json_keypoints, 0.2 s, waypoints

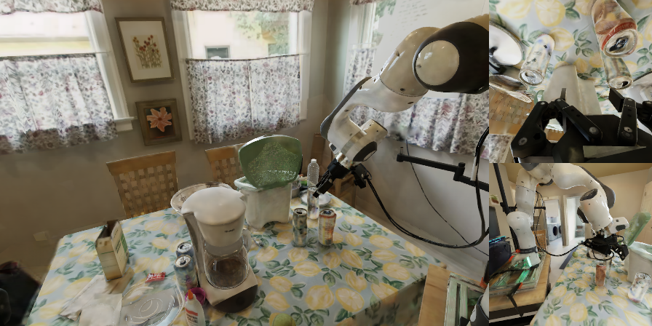R 538 -274 204, 54 15 -83, -28 96 -1, 75. Camera 171 552 702, 63 -68 -38, -75 -66 -6
{"arm": {"points": [473.6, -291.9, 303.8, 551.7, -319.5, 204.8, 525.1, -228.2, 204.1]}}

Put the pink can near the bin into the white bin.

{"arm": {"points": [454.9, -284.0, 305.1, 532.6, -311.8, 206.0, 507.6, -220.8, 205.8]}}
